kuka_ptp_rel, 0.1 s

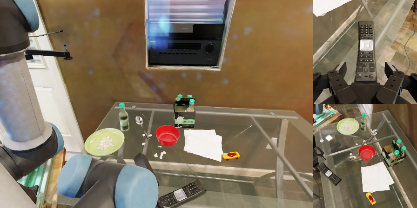R joints -234 -72 118 18 59 133, 450 -169 66, 64 1 -77, 2 -100 0, 72. Camera 342 -405 549, 33 80 -50, 92 -39 -1

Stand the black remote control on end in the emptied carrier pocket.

PTP_REL {A1 -0.05, A2 0.64, A3 0.19, A4 -0.70, A5 -0.06, A6 -0.16}
GRIP(71.9)
